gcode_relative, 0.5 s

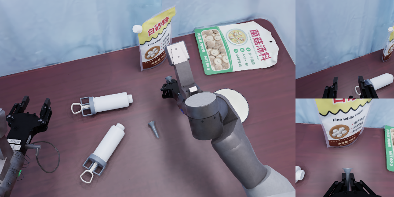R 489 -88 77, 71 3 -70, 5 -100 1, 7. L 463 261 193, 89 -37 -26, -39 -92 0, 44. Camera 105 85 846, 42 -11 -90, -26 -97 0

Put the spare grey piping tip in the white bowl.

T1 G91 G1 X-40.5 Y-49.8 Z15.3 A0.0 B-0.8 C-7.6 S0.0
T2 G91 G1 X0.0 Y0.0 Z0.0 A0.0 B0.0 C0.0 S45.1
